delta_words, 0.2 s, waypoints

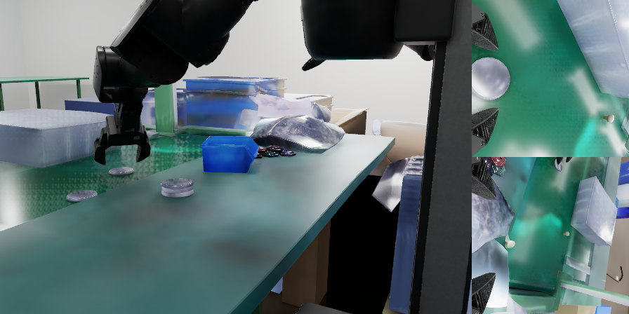R 206 31 1385, -81 58 10, 12 -1 99, 92. L -295 256 1078, -27 71 65, 93 0 38, 76. Camera 257, 0 22 98, 100 0 0

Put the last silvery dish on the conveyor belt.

L right 5 down 1 near 7 tipaway 2 tipright 1 open 1
